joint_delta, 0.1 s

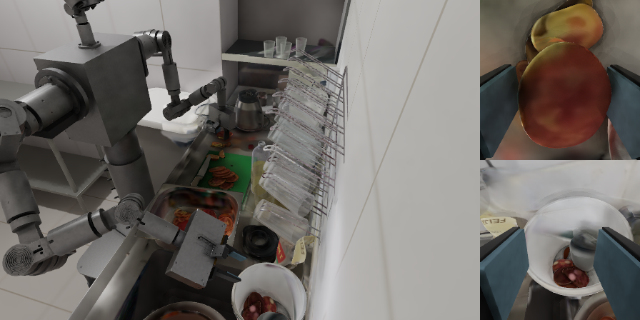R joints 141 -57 41 88 23 -56 -127, 618 -434 260, 84 9 -54, -1 -98 -19, 45. L joints -96 -97 104 -120 3 127 107, 300 385 55, -1 -5 -100, -87 50 -1, 57. Camera 726 -793 888, -21 75 -63, 96 27 0

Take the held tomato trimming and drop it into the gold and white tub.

R496429461500539521565501 L500500500500500500500489
